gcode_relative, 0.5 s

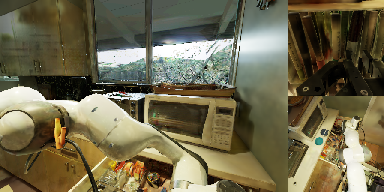R 381 -653 -142, 25 4 -97, -13 99 1, 26. Camera 33 -602 431, 86 49 -17, 49 -87 0

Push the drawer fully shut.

G91 G1 X0.3 Y0.1 Z19.3 A0.0 B0.0 C0.0 S25.8
